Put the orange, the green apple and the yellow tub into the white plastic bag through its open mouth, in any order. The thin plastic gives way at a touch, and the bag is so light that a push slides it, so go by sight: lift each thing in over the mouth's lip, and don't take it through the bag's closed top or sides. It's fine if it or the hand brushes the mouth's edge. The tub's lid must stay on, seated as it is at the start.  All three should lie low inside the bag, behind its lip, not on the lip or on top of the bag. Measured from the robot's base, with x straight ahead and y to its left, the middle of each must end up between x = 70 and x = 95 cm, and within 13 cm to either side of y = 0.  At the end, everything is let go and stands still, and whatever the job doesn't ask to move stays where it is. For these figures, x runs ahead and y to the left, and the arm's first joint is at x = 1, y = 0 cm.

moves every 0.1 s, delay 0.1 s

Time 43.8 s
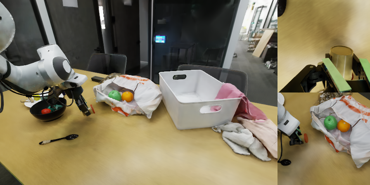C528 R432603395524596513454500589040e420486282

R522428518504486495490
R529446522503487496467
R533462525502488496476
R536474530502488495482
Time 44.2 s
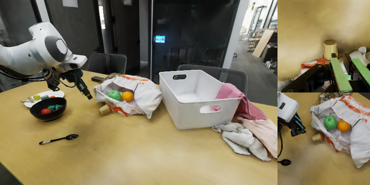C528 R438585399527594521444498583014e419483274

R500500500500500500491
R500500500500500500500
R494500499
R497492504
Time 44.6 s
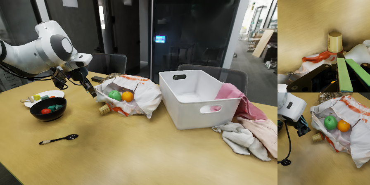C528 R443585399528594521442499581000e420483274

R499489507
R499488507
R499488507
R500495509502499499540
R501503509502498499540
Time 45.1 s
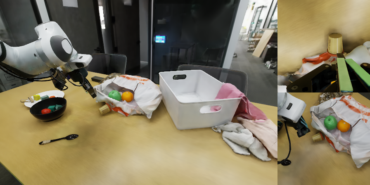C528 R443585400528594521442499581001e420483274

R503515511502497497540
R504526511503497496540
R506535512503497496540
R507539513503497496536
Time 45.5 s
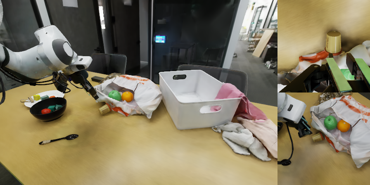C528 R444588402531592525439499579033e420483276

R509538514502497497527
R510535514502497497519
R507524512502498498510
R507520511
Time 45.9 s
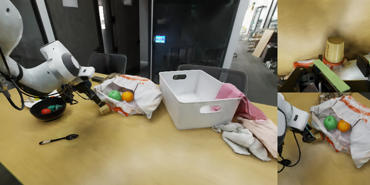C528 R446600404533590528436500577064e422486283

R507516511
R507514511
R507513511
R506511512
